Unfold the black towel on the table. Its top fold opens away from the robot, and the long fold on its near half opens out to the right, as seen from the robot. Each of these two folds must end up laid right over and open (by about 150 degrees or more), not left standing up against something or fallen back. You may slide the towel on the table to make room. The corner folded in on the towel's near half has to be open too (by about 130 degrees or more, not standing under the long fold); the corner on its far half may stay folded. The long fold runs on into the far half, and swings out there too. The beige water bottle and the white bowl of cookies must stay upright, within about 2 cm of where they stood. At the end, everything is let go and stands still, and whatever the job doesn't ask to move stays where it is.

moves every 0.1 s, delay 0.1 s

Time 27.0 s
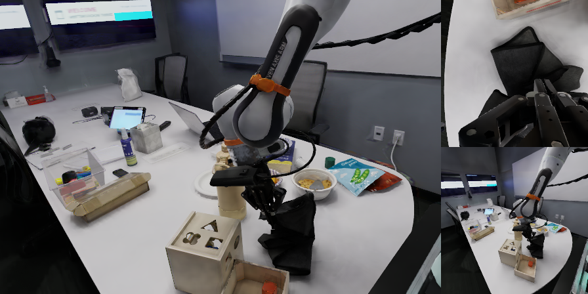C525 R522623390527594480426534558005e572468373

R513494489500483502495
R512494489500485502495
R511494490500485502495
R511494490500485503495
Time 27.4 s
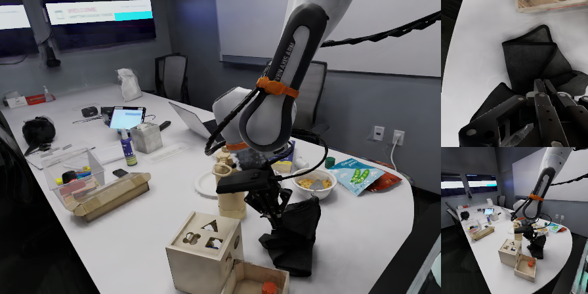C525 R525623387531594485417535544005e573467371

R511495490500485503495
R510495489501485503495
R510496490501485503495
R507496491500488503495
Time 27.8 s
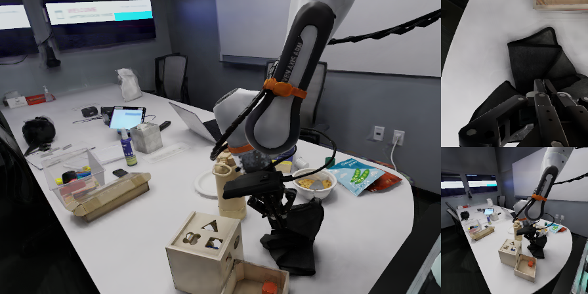C525 R528623386534593489412535533005e573466370

R505496492500492504495
R503496494500495504495
R503496495500496504495
R502497496500497504495
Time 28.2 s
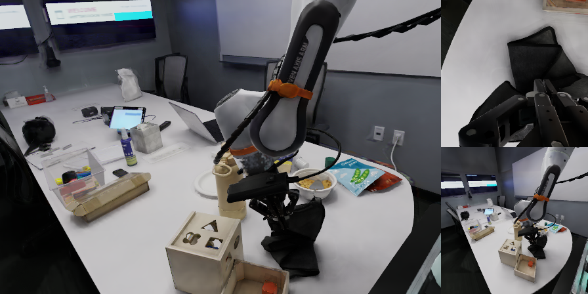C525 R529622385534593490411535529005e573465368

R502497496500497504495
R502497496500498503495
R502497497
R502498499
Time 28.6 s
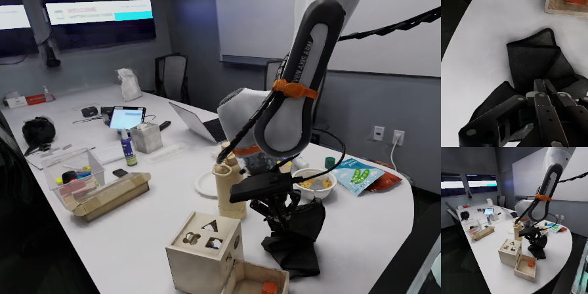C525 R529622384532594492409533526005e574464367

hold
hold
hold
R498501499
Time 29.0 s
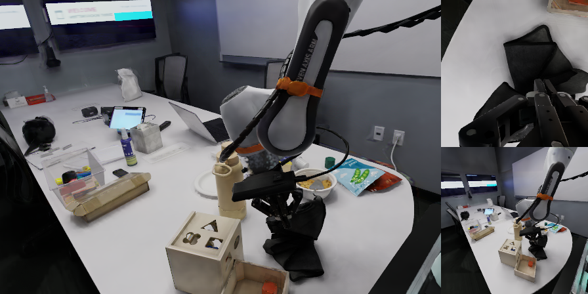C525 R530621384531595492409532526005e575463366

R498501498
R498501498
R498501499
R498501499
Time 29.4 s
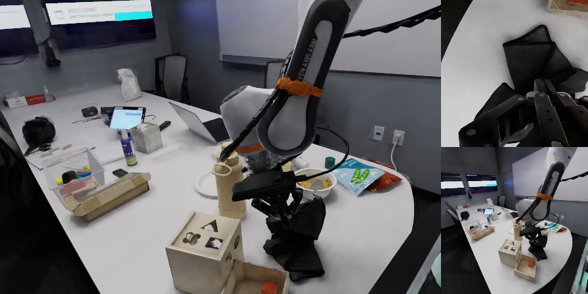C525 R530621384531595492409532526005e575463366

R498501499
R498501500
R505501496
R512501493
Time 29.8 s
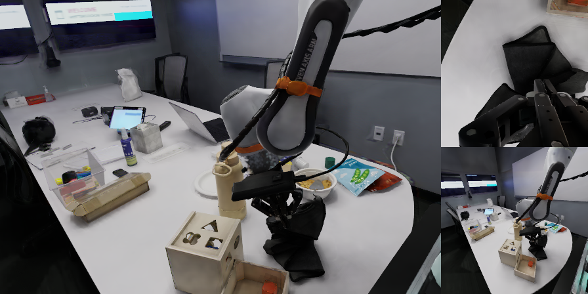C525 R530621384531595491409532527005e575463366

R519501491
R524501490
R520499493
R520496496
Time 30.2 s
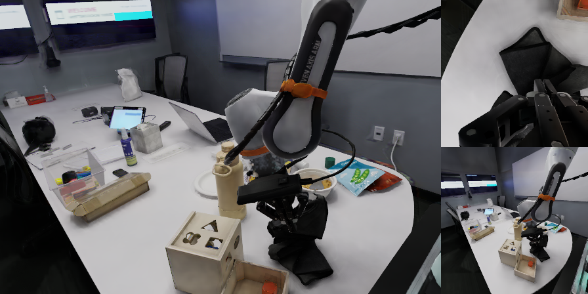C525 R533623381532594490410533526005e575463366

R519495498
R519494498
R515495499
R515495500
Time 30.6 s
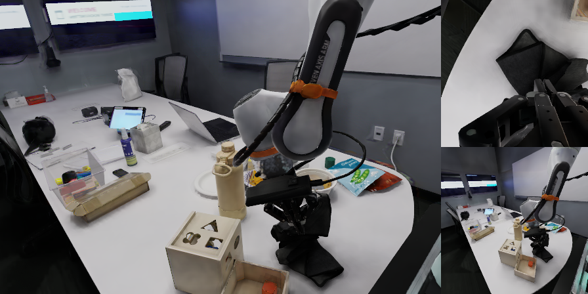C525 R537623379532594489409533526005e577462365

R514495501
R514495501
R515495501
R515496501
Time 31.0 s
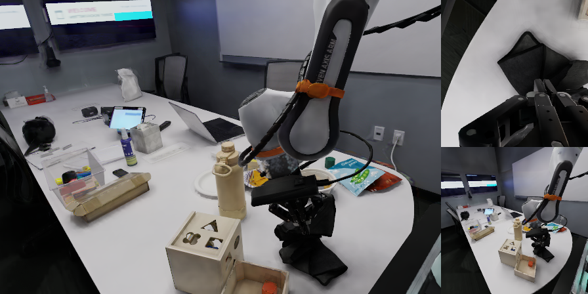C525 R540623379532594490409533526005e578461363

R512496502
R509496502
R507496503
R506496503
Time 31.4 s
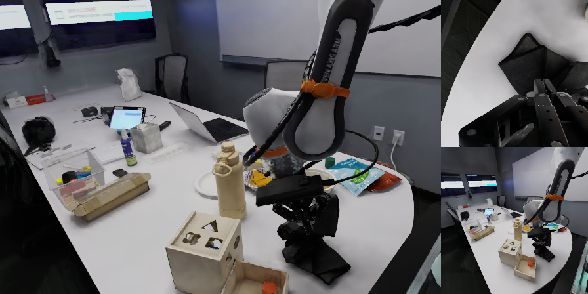C525 R542622379532594490409533526005e579460362

R505496503
R505496503
R505497503
R504498502
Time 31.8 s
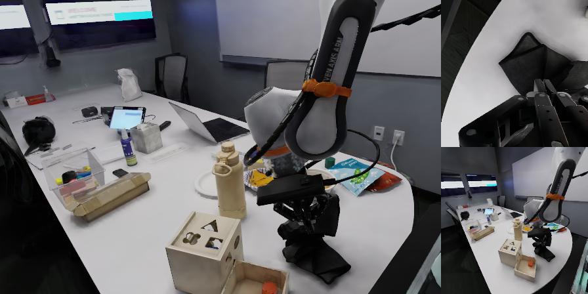C525 R543622379531594490409533526005e579460362

R502499501
hold
hold
hold
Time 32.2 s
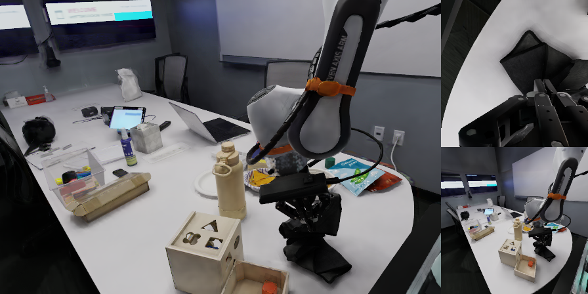C525 R544621379531595491409532527005e580459360

hold
R497501503
R496501507
R494500511
R492500514
R490500516
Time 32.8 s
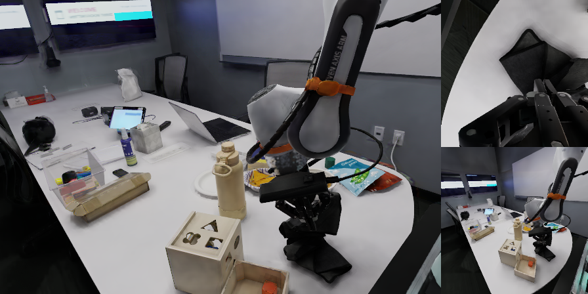C525 R544621381531595491409532527005e580459360

R490501516
R491502515
R492503514
R492505514498500497495
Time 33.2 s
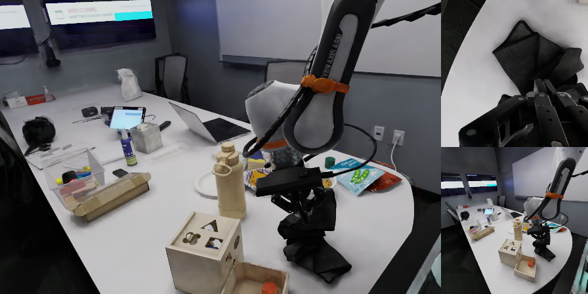C525 R541620385529595492409530527005e580459361

R492505515498500497495
R492506515498499497495
R493507515498499497495
R493508515499499496495
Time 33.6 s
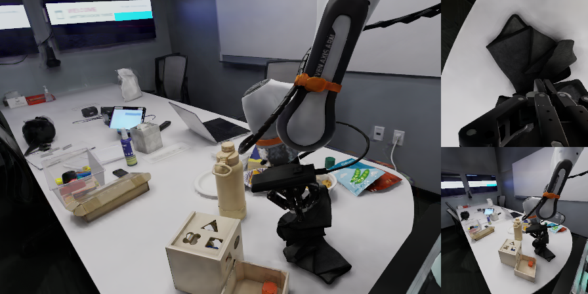C525 R539620389528596492408529528005e579460363

R494508516499499496495
R494508515499499496495
R494508514499499496495
R495507513499499496495
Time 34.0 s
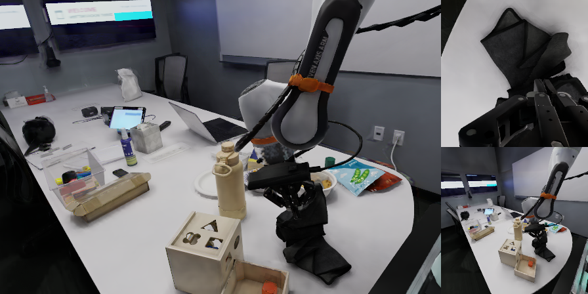C525 R537621392528596492409529528005e579462366

R495507512499499496495
R495507512499499496495
R495507512499499496495
R496506510499498496495
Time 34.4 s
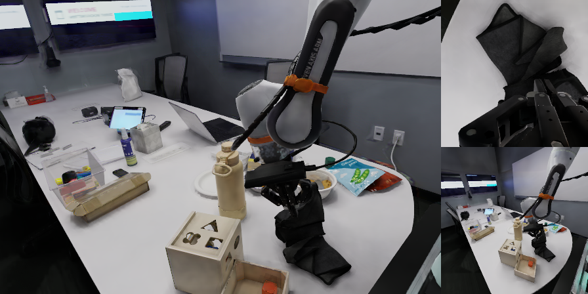C525 R536622394528595491409530528005e578463368

R498506507499498496495
R499505505500498497495
R500505504500499497495
R500504504500499497495
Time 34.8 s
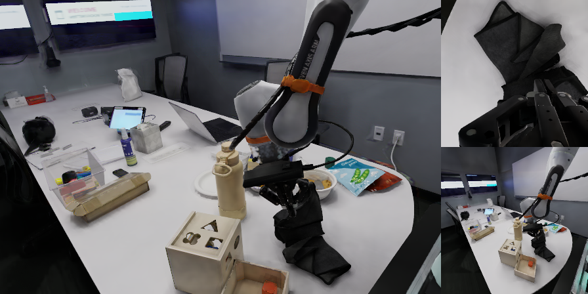C525 R536622395529595491409530528005e578464369

R500504504500499497495
R499504504500499497495
R499504502
R499503501
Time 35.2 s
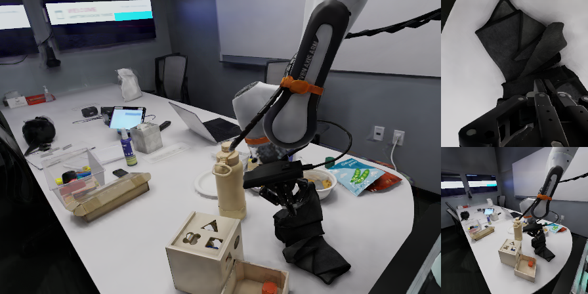C525 R536623396531595491409532526005e577464370

hold
hold
hold
R500498499
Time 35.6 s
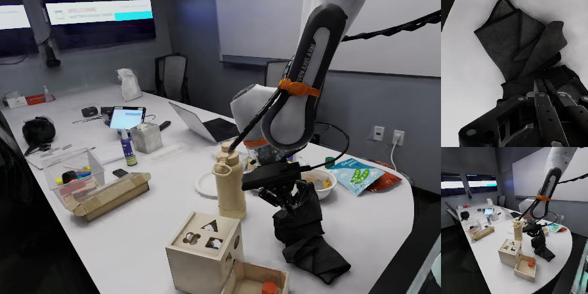C525 R536624396531595491409533526005e577465371

R500498500
R500498500
R501498500
R501498500
R501498500
R501498500
R495499500
R490499500
R484501500
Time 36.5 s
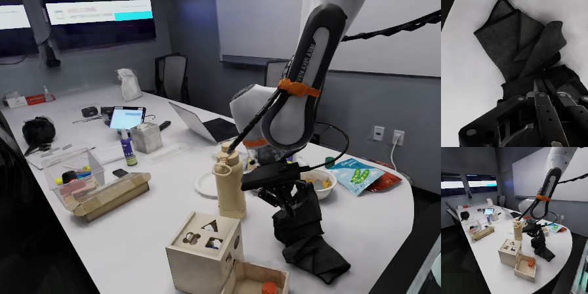C525 R535624396531595492409532526005e576465371

R481502500500500501495
R481506502500501503495
R481510504500501504495
R483513507500501505495
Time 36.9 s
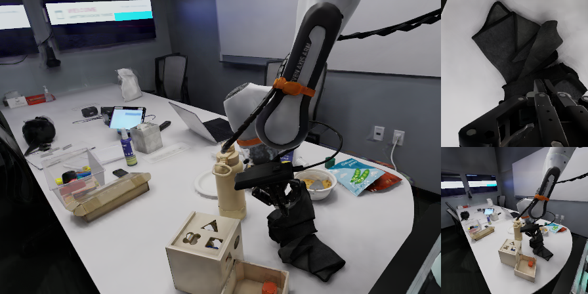C525 R531623397530595493409531526005e575466371

R482516510500501507495
R482517512500501508495
R482518513500500508495
R482518513500500508495
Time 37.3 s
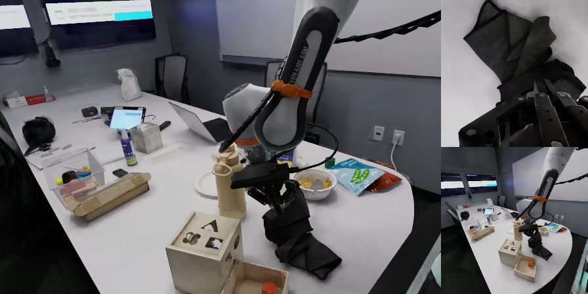C525 R528624400527596494408527527005e574467373

R482518512500500508495
R481519511501500509495
R481519511501500509495
R480520509501500509495
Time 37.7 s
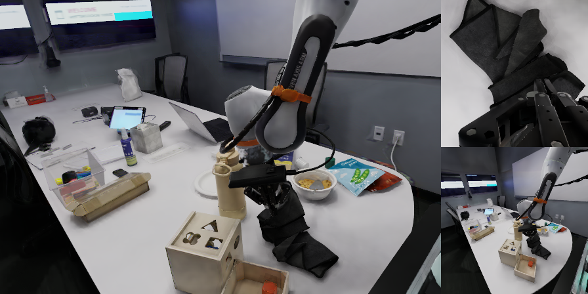C525 R524628404520598496406521527005e573470376

R479521508501501509495
R478522507501501509495
R478522506501501509495
R477522505501500509495
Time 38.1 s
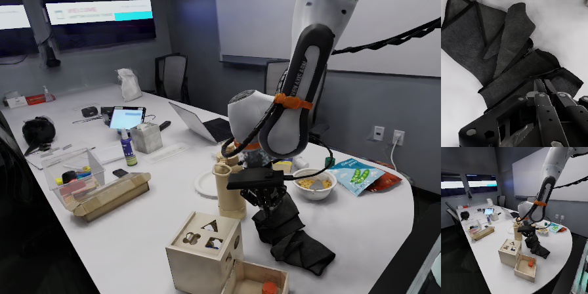C525 R520631406514599498405514528005e572472379

R477521504501500509495
R477519502500500509495
R478517500500501508495
R480515500500501507495
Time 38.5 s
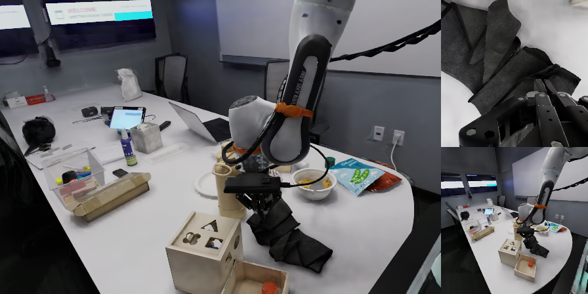C525 R515635407508600499404508528005e570475381

R484512500500501506495
R485511500500500505495
R485510499500500505495
R485511499500500505495
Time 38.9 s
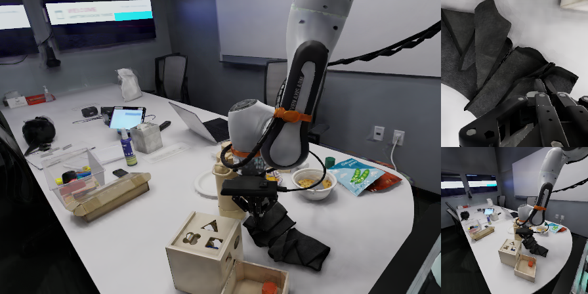C525 R513637408506600500404505528005e568477382

R484511499500501506495
R487510499500501505495
R489509499499501504495
R492508499499500504495
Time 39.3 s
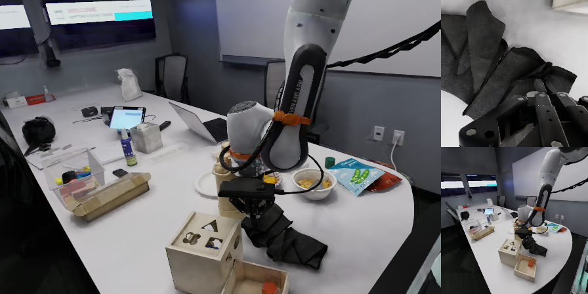C525 R510638407504600501404503528005e567478383

R492507499499500504495
R493507499499500504495
R494507499499500503495
R495506499
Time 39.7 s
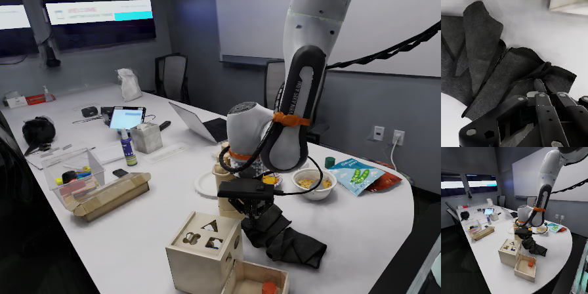C525 R509638407502600501404502528005e567479383

R497505499
R498503500
hold
hold
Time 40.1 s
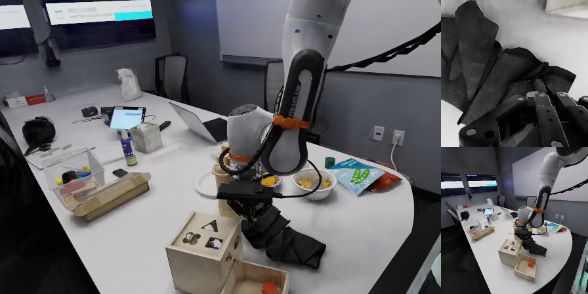C525 R508640407501600500404501528005e566480384

R502499500
R502498500
R502498500
R501498500
R501498499
R501498499
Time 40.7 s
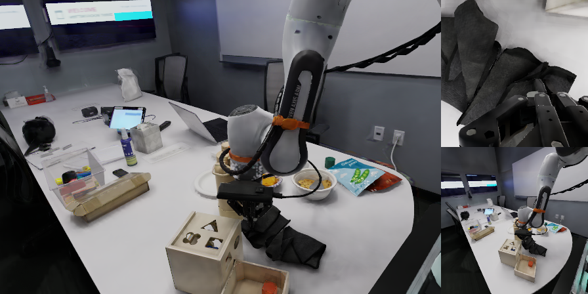C525 R508640408501600500404501528005e566480384

R501498498
R501498498
R500498498500500500519
R500498498500500500519
R501498498500500500518
R501499499500500500508
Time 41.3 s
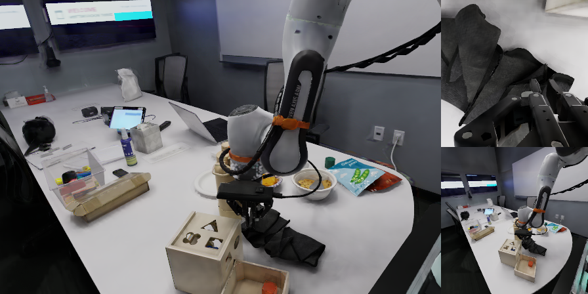C525 R508640407501600500404501528020e566480384

R502499499
R502499499
R501499499
hold
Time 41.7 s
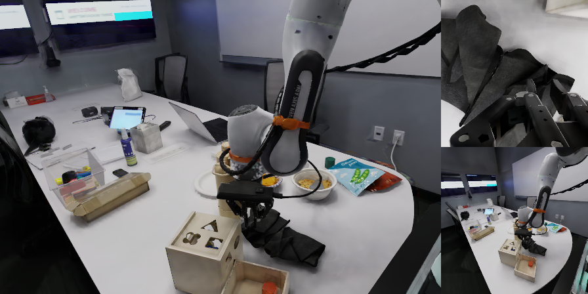C525 R508640407501600500404501528024e566480384

hold
hold
hold
R505483499
R509468497
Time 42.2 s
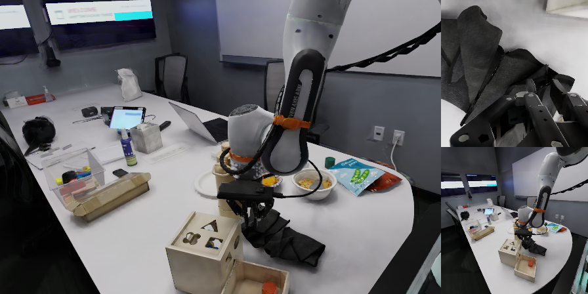C525 R508639407501600500404501528024e568479383

R518461496500504500505
R529459495500508499505
R539470493500514498500
R544480490499519497500
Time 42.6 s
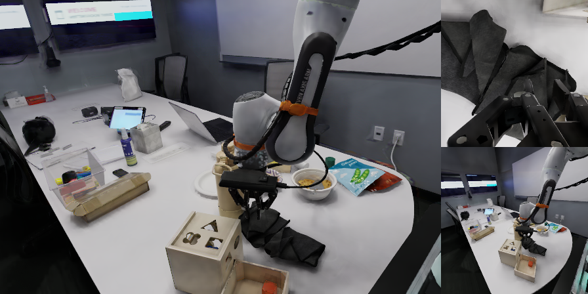C525 R512630407498600501406498533029e573473380

R545488488499523498500
R543491489499524499500
R529494493500518500500
R526494496500517501500
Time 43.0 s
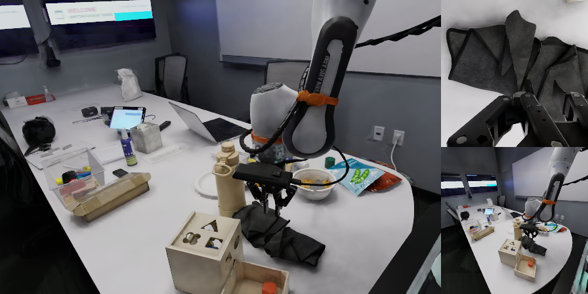C525 R526627403501600500415501553029e578467374

R523494497500517501500
R522495498500516501500
R516496500500512501500
R513496501501511501500
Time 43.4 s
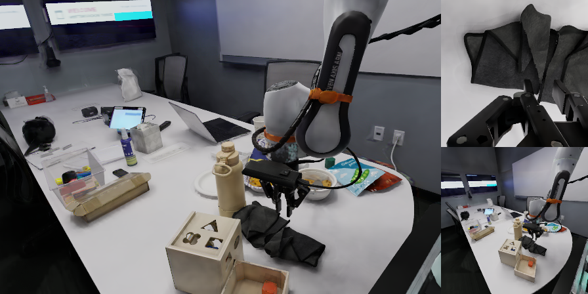C525 R533626401502600500423502564029e580464371

R511496501501510501500
R510497501501509501500
R509497501500508501500
R508497501500508501500
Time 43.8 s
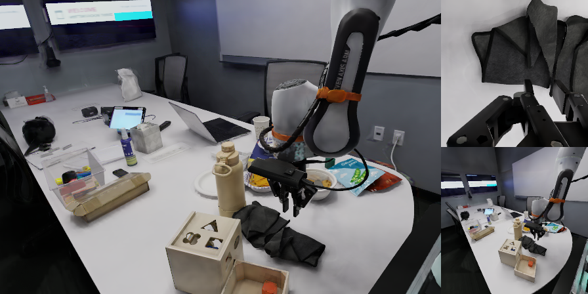C525 R536625401502600500429501570029e581463370

R508497502500508501500
R508497503501508501500
R506497504501506501500
R503498504501504501500
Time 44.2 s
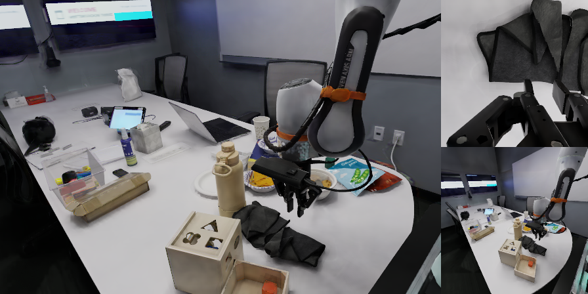C525 R539625400502600500433501574029e582462369

R500498504501503501500
R498498504
R498499504
R497499504
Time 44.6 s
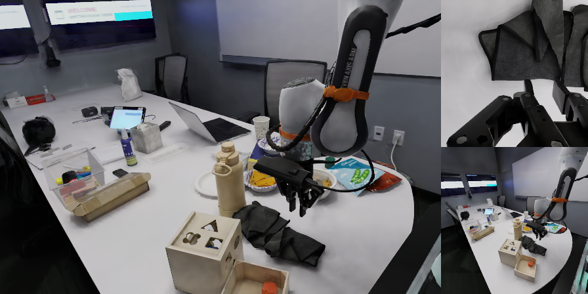C525 R540625400501600500434501575029e582462368

R498499503
R498499502
R498500501
hold
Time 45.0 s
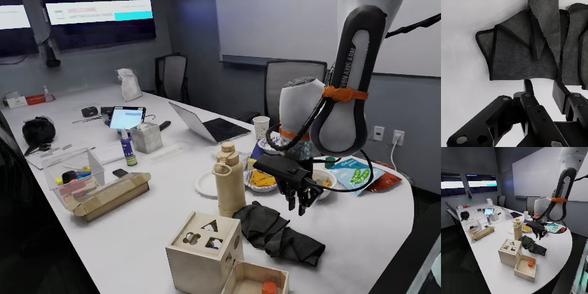C525 R539625401501600500435500576029e582462368

hold
hold
hold
R497515499
R495529497
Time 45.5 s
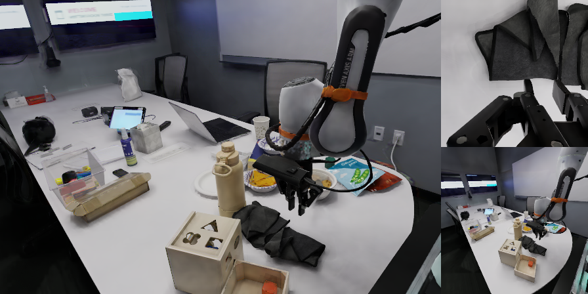C525 R539625401501600501436500576029e580463368

R493542494499498500500
R491549493
R491547496
R492543499
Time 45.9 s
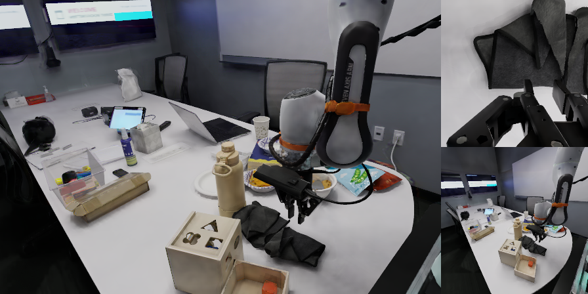C525 R538632399500600501434499575029e575466372

R493537501
R494531501
R496527501
R497524501
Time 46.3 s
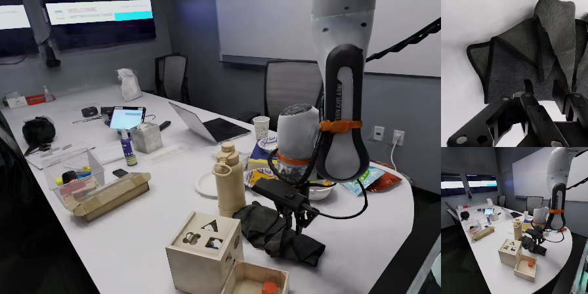C525 R537640399500600500434500575029e567473376

R498521500
R498520500
R498520500
R498519500
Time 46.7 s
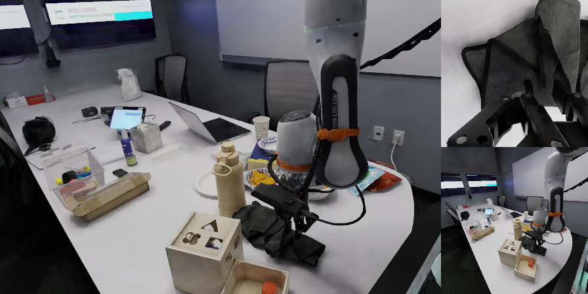C525 R537644399500600501434500575029e563476377

R498518499
R498515499
R498512499
R498510499499500500471
